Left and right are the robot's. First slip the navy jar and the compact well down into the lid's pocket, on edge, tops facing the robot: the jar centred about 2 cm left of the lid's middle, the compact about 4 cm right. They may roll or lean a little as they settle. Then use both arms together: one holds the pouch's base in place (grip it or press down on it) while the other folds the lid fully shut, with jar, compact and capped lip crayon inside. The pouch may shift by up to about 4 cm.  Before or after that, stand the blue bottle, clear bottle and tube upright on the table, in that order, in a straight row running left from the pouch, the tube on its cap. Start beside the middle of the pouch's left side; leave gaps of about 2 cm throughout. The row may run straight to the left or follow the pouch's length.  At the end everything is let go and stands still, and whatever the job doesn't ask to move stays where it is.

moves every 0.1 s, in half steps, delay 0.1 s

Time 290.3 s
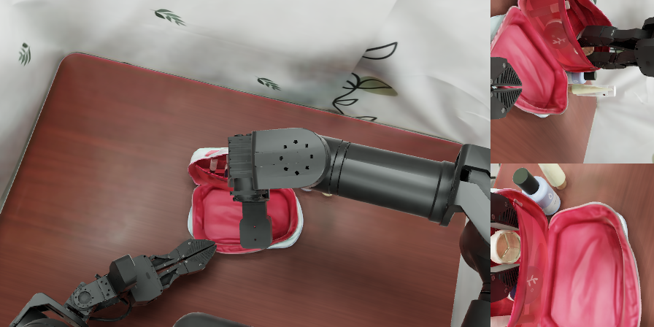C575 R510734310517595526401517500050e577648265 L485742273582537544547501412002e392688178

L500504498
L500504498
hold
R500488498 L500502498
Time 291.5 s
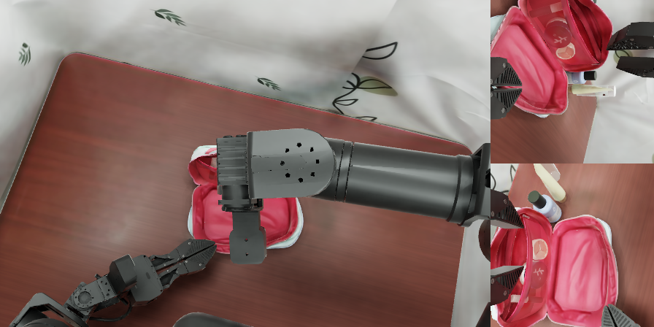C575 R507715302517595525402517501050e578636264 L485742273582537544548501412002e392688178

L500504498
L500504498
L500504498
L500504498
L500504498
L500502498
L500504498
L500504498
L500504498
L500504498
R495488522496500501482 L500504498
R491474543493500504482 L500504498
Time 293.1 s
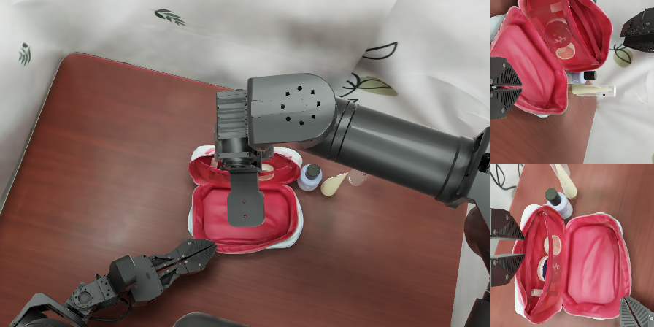C575 R504709314514597518401514500012e570633266 L485742273582537544548501412002e392688178

R496498564496500501488 L500504498
R494510563498502500494 L500504498
R497536540 L500504498
R496554519 L500504498
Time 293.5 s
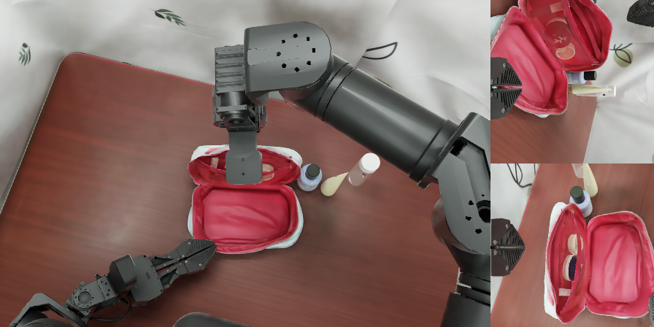C575 R504710325513598517401514500000e563634268 L485742273582537544548501412002e392688178

R498566500 L500504498
R496566493 L500504498
R498566490 L500504498
R497568488 L500504498
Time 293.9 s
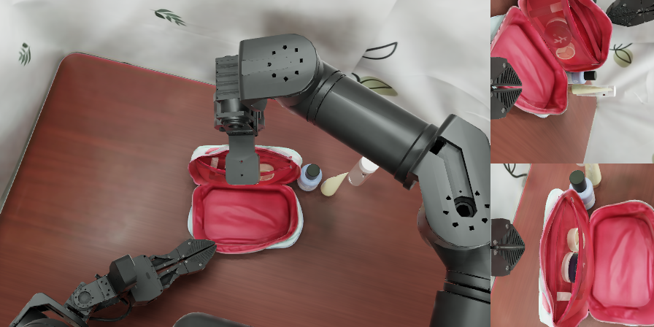C575 R504723326513598517401514500000e561640269 L485742273582537544548501412002e392688178

R497532478e516530498 L500502498
R496498466e528516496 L500504498
R493478461 L500504498
R496478458 L500504498
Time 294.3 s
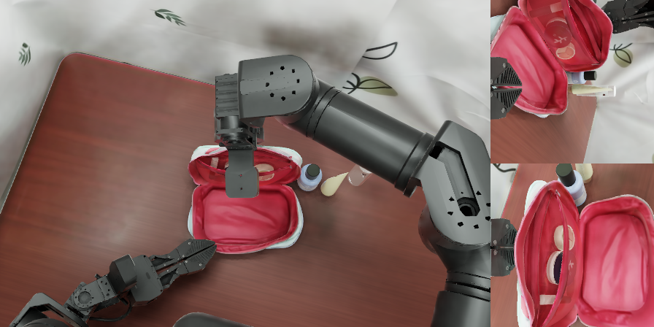C575 R504726321514598517401514501000e565643269 L485742273582537544548501412002e392688178

R497480451 L500504498
R497484449 L500502498
R498490445 L500502498
R497494443 L500504498
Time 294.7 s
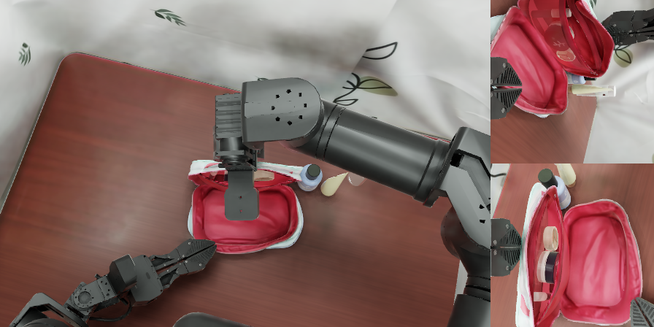C575 R504723313514598517401514501000e570642267 L485742273582537544548501412002e392688178

R499500443 L500504498
R499506443e522488491 L500502498
R500514445e519488492 L500502498
R502518448 L500504498
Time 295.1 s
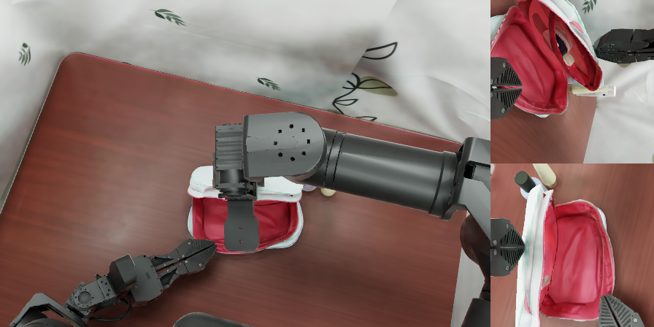C575 R503724300513598517401513501000e576641265 L485742273582537544548501412002e392688178

R502524454 L500504498
R500528457 L500502498
R499532459 L500502498
R500532463 L500504498
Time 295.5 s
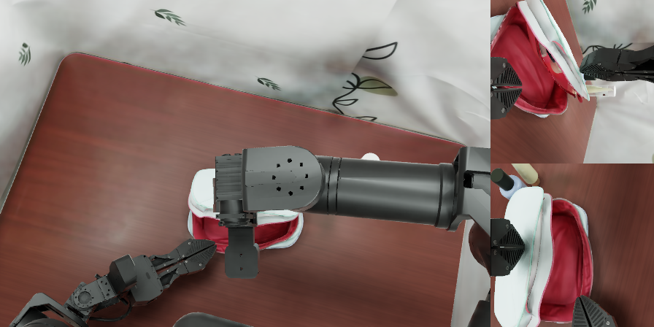C575 R503728293514598517401514500000e578642265 L485742273582537544548501412002e392688178

R501532469 L500504498
R500532473e500506500 L500502498
R499530480e498504500 L500502498
R500526484 L500504498
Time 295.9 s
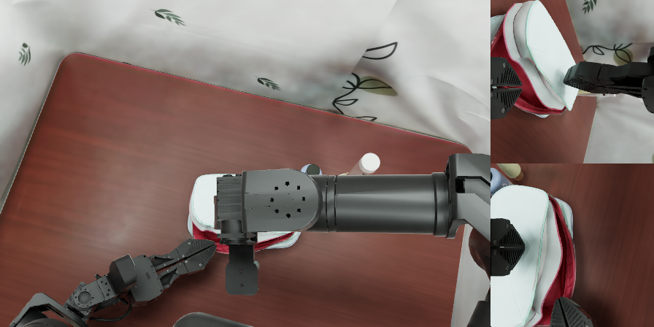C575 R504735287513598517401514500000e578645264 L485742273582537544548501412002e392688178

R499520488 L500504498
R499520488 L500502498
R498498492 L499490496
R497478495 L497476495
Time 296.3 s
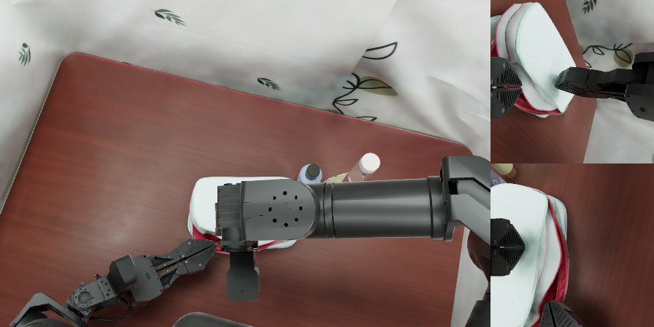C575 R504738285514598517401514500000e578645264 L485742273581538544548501412002e391686177

R496444501 L499442496
R499420502 L506408499
R497402505502498501530 L512392499503502495540
R497396505502498501530 L512394499503502495540
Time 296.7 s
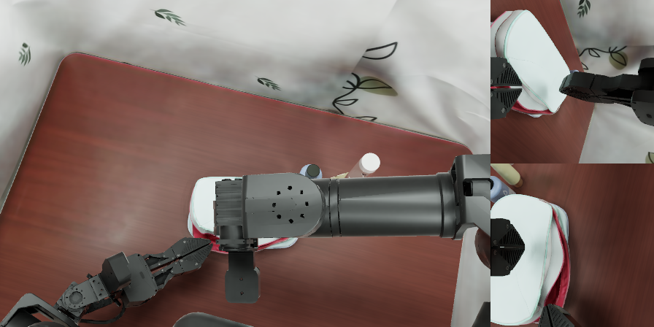C575 R504727285514598516401514500002e579641264 L484733273580540544548500412006e390682175

R497434505502500501525e503452493 L510430500503502495534
R497474505502500501510e499472496 L508464498503502495516
L505484497501500498506
L508484498
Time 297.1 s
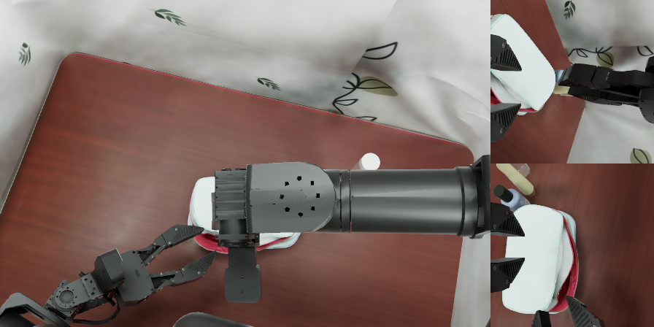C575 R504716285513598517401513500029e580633263 L484724273581539544548500412043e389679174

L508484498
L508484498
L506488499
L504494499
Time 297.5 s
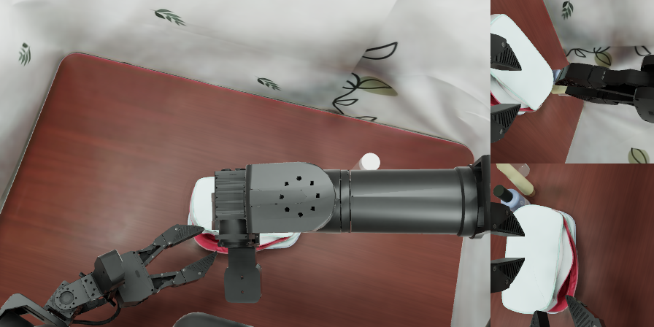C575 R504716285513598517401513500029e580633263 L485722273581538544548500412043e389679173

L502496500
hold
hold
hold
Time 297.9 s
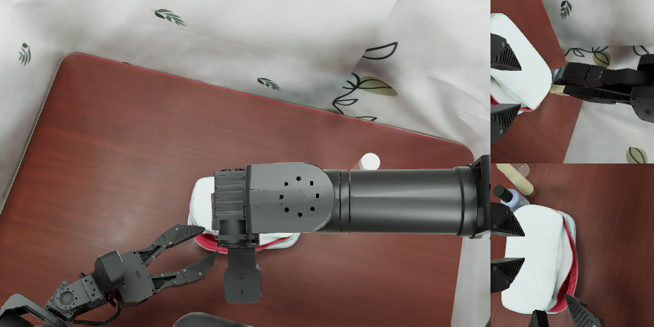C575 R503716285513598517401513500029e580633263 L485722273581538544548500412043e389679173

hold
R496490517506500501500e498498500
R486458565523500501500e492492502
R473410623542500505500e488486503
R468360663559502507500e484478504
R473318677568508509500e482474502
